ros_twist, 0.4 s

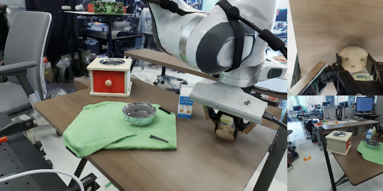R 717 -197 19, 25 3 -97, -11 99 0, 44. Camera 245 -346 311, 65 64 -41, 71 -70 4

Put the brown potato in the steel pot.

twist: {linear: {x: -0.016, y: 0.041, z: 0.082}, angular: {x: 0.00, y: 0.00, z: 0.00}}
gripper: {position: 0.004}
